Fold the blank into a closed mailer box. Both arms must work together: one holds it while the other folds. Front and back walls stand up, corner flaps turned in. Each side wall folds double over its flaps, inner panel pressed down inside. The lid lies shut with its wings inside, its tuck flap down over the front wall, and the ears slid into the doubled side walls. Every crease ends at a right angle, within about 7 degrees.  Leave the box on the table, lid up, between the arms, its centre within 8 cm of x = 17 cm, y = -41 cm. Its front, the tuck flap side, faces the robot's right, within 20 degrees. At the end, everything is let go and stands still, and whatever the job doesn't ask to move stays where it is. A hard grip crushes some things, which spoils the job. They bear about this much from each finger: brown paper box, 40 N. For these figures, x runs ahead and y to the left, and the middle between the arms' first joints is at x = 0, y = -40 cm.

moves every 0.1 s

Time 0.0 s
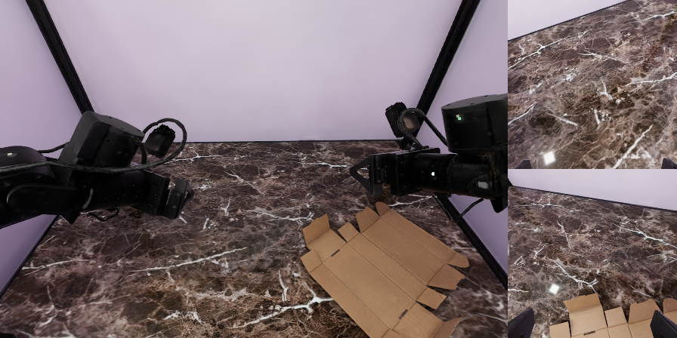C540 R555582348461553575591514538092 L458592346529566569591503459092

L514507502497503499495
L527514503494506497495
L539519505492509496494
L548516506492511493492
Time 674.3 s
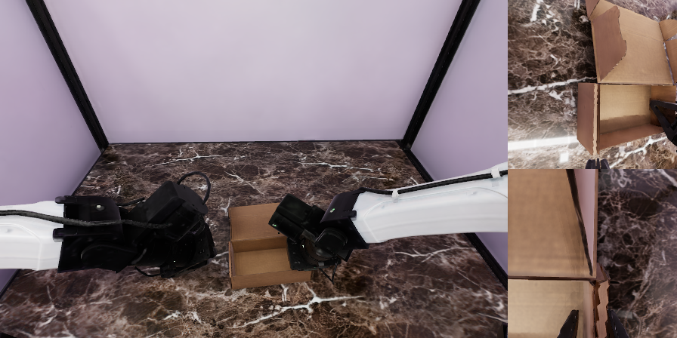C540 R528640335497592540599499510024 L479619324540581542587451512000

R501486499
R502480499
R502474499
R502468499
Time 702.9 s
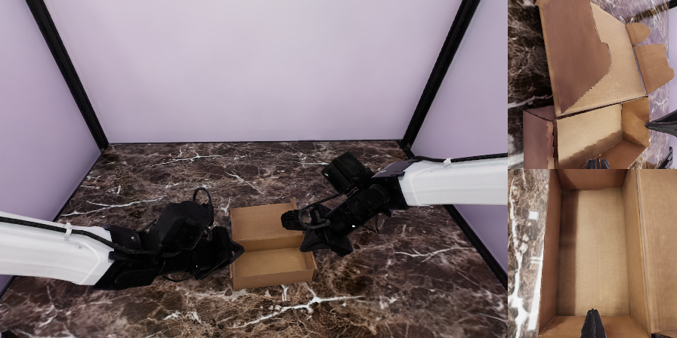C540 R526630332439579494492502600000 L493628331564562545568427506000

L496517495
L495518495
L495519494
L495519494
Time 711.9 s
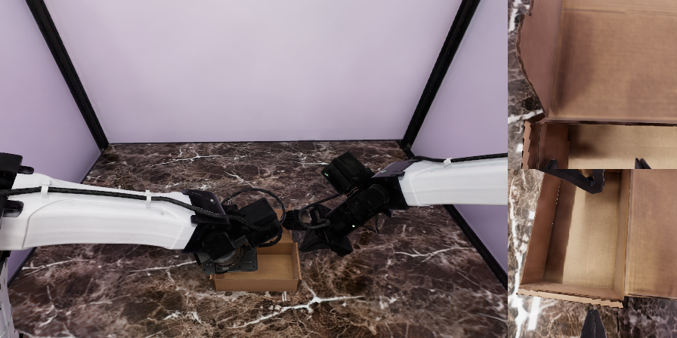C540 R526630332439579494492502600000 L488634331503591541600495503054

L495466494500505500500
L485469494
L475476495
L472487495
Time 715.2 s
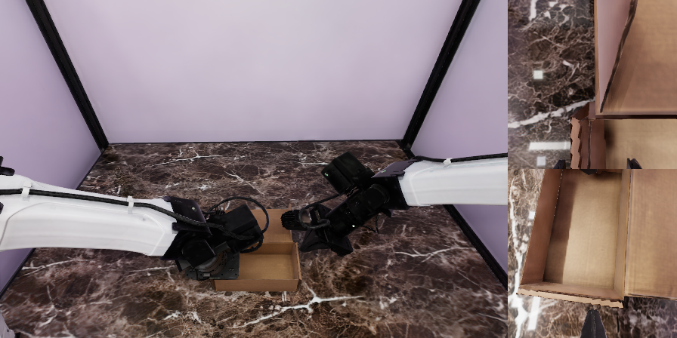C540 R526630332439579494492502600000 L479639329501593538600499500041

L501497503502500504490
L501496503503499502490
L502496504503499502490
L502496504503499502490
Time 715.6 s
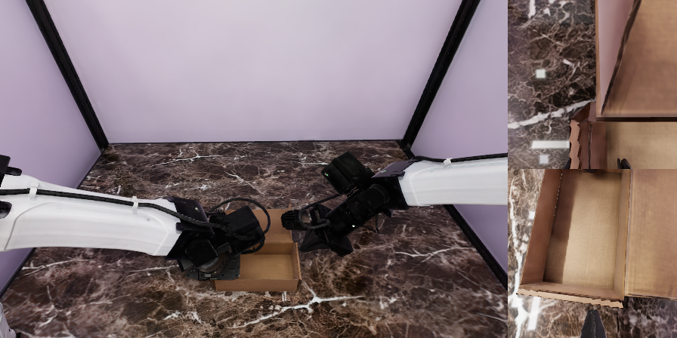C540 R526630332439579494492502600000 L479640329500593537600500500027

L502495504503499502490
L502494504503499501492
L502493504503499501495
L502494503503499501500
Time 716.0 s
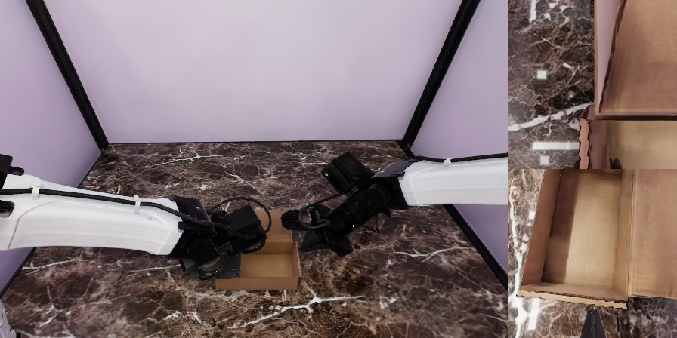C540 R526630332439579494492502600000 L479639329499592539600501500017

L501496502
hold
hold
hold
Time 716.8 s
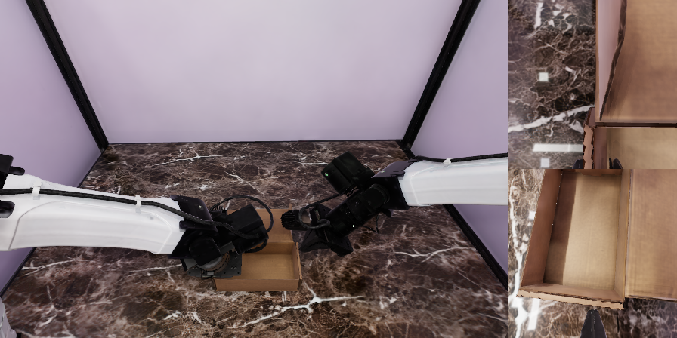C540 R526630332439579494492502600000 L479638330498592540600502501017

L500503499500501499495
L499505499500501499495
L499508499500501499493
L499511499
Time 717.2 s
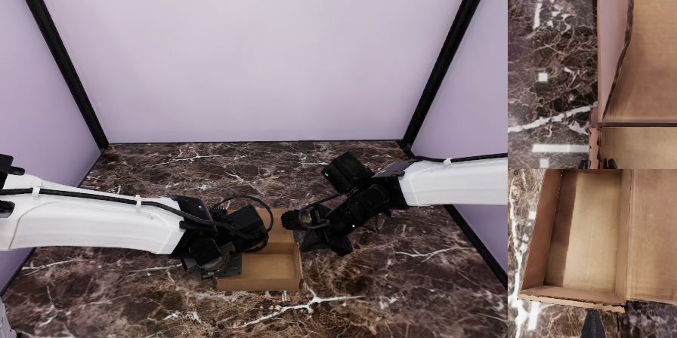C540 R526630332439579494492502600000 L480638330498591540600502501009

L498514499
L497516498
L496517498
L496517498
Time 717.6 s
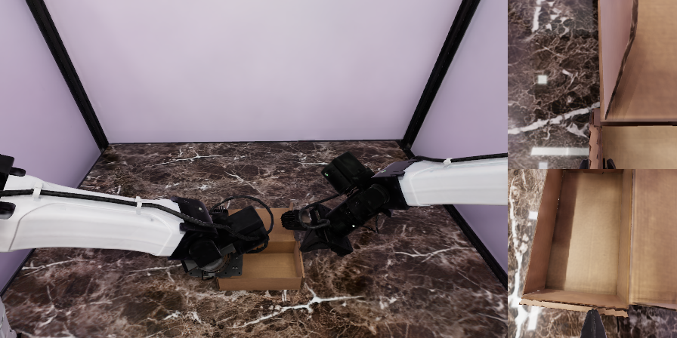C540 R526630332439579494492502600000 L480638330498591542600501500008

L496517497
L497517497497501500500
L497517496497501500500
L496517496497501500500
L496517496497501500500
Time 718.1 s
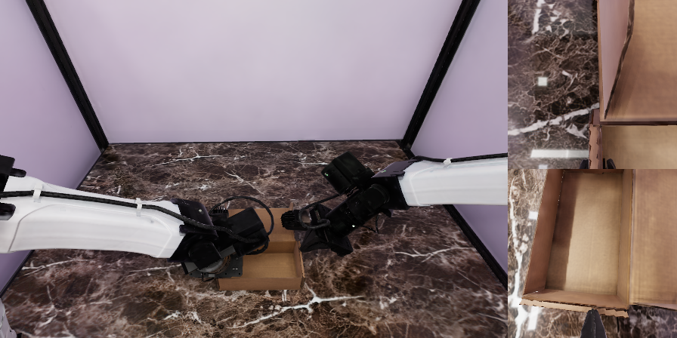C540 R526630332439579494492502600000 L480639330499590544600501500008

L497517496496501500500
L496516496496500500500
L497516495495500500500
L497516496495500500500
L497517495495501500500
L497516496495501500500
L497516496496501501500
L496516496496500501500
L497511496496500500500
L498506495495500500500
L498503495495501500500
L499501495495501500500
L499500496495501501500
L499499497495500501500
L499499497496501500500
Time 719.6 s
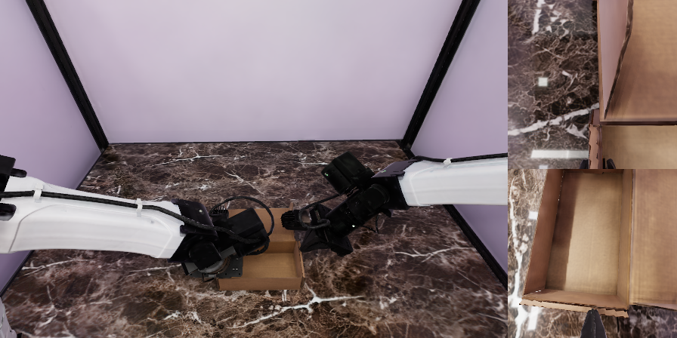C540 R526630332439579494492502600000 L480639330498590544600502500008

L499499497496501500500
L499499496496501500500
L499499497496500500500
L499499497496500499500
L499499497496500500500
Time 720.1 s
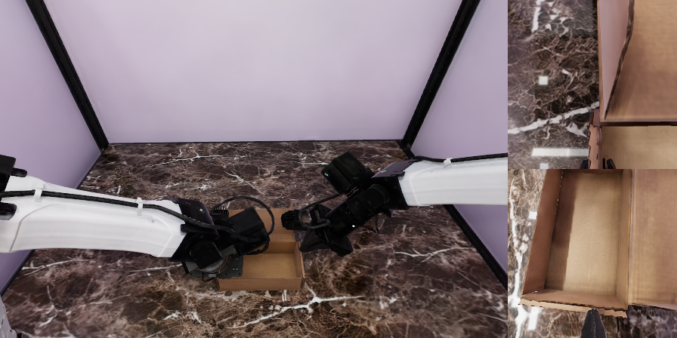C540 R526630332439579494492502600000 L480639330498591542600502500008

L499499498
L499499498
hold
hold
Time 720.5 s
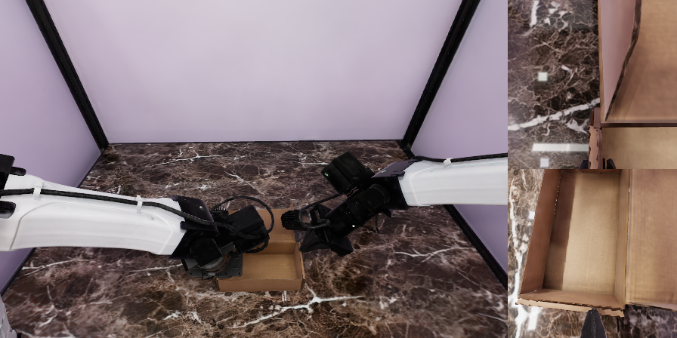C540 R526630332439579494492502600000 L480639329498592540600502500008

hold
hold
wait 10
L500500501501500500508
L500500501501500500508
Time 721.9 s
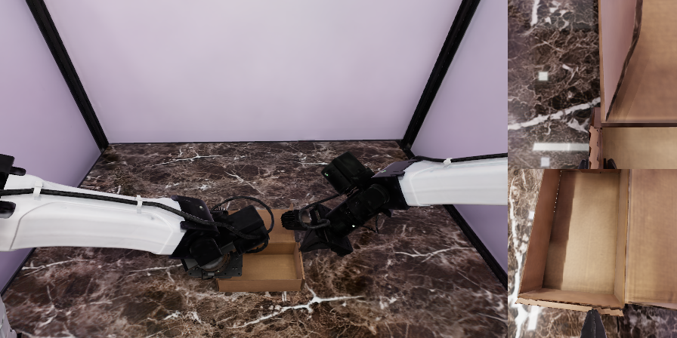C540 R526630332439579494492502600000 L480639329498592539600502500012

L500499501501500500507
hold
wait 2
L500499502501500499508
L500499502501500499508
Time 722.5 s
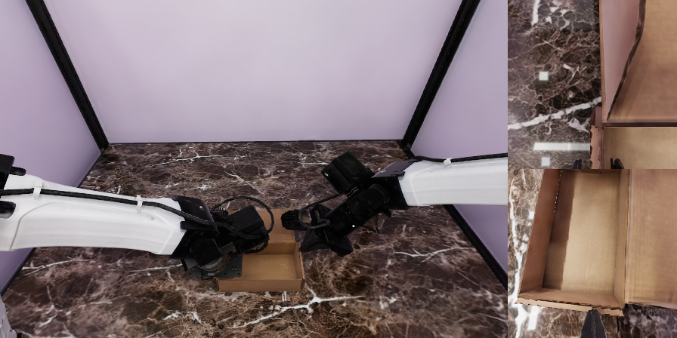C540 R526630332439579494492502600000 L480639329498592539600502500021

L500499501501500499505
L501500501
hold
hold
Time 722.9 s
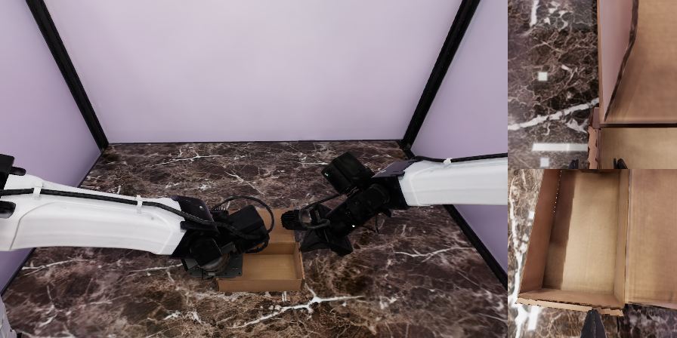C540 R526630332439579494492502600000 L480638329498592540600502500023

hold
hold
L498500499
L497500499
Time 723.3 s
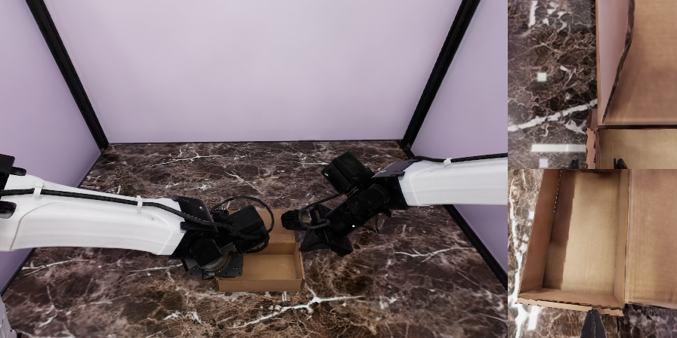C540 R526630332439579494492502600000 L480639330499592540600501500023

L498500500
hold
L500498500
L500498500
hold
L500498500
hold
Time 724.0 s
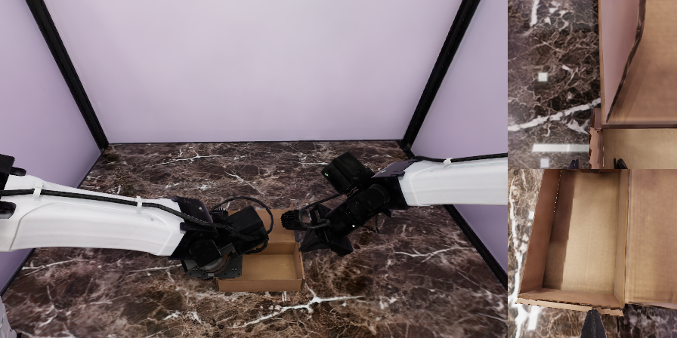C540 R526630332439579494492502600000 L480639329498592540600502500023

hold
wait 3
R500493500 L500490500
R500484500 L500480500
R495484498504502494500 L500469500
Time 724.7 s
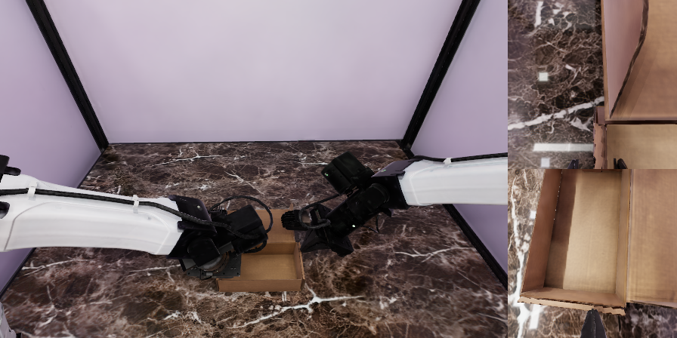C540 R526630332440580494493503600000 L479637329498592540600502500023

R489484498508503489500 L502459501
R486486498512505484500 L496456506496501492500
R484488496513506481500 L486459509492502486500
R488490499514509479500 L478464511487502481495
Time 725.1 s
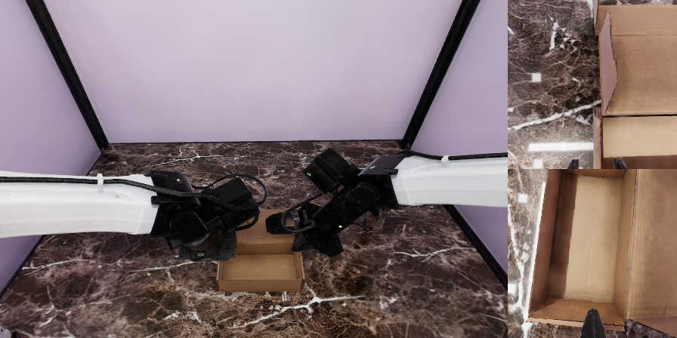C540 R520626330451587502492494600000 L477624333506592539600493501023

R491493502514511478500 L476469509484504479495
R493499503514512476500 L485488508484507479492
R495503502513512475500 L493503507484510479493
R496504502513512474500 L498514509484512478492
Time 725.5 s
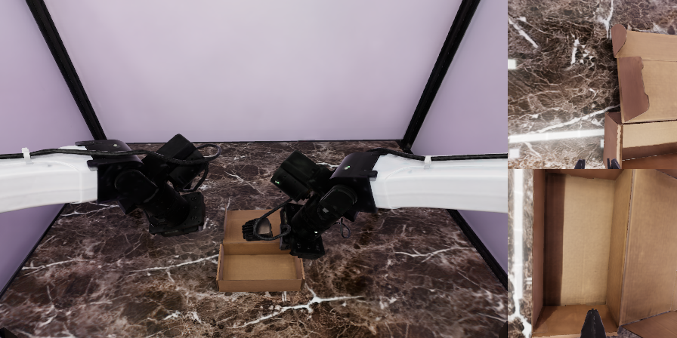C540 R514624329468594515496482598000 L467618338522593529597476504013

R497501501514512475500 L503513513486512476495
R495513503514510481500 L506507516488512474500
R495526504513508487500 L508504517490512473500
R499527505510507492500 L512502511493511478500
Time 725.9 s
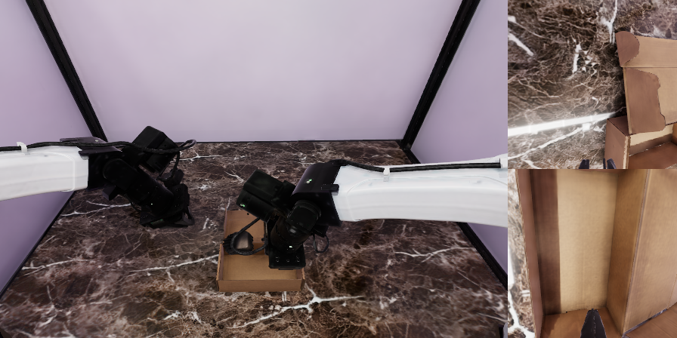C540 R510628328485595526497473596000 L463620345540590519591459504009

R500532507509505495500 L511505511492511478495
R499536506509504498500 L509509512490511477495
R499536505507503499500 L511517512490511475500
R498533504506502499500 L512524513492510474500
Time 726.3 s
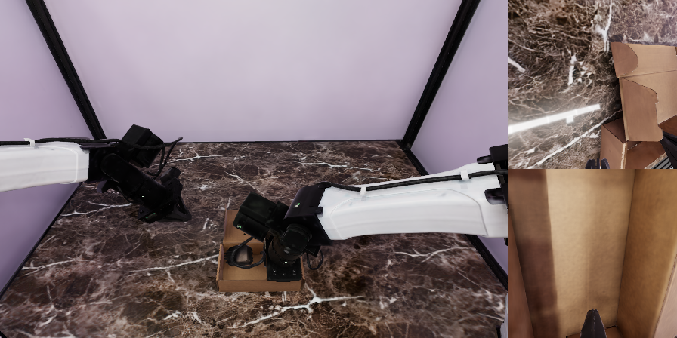C540 R510638328489595530499470595000 L461624350554583511583445504000

R496522505505502500500 L520526509494511473500
R496514505505502501500 L523525509496511472500
R498511503504501501500 L522521512497509472500
R500510502504501500500 L520516512499508474500
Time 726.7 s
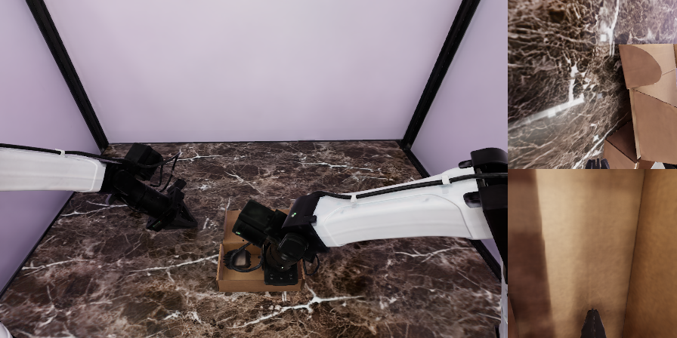C540 R509642329487594531500468595000 L463634352569573503573431504000

R502510501503501499500 L518511510499507476500
R502508501503501498500 L516503506500507481500
R502508501503501498500 L516502502500506485500
R503508501503501498500 L516502499500505488500
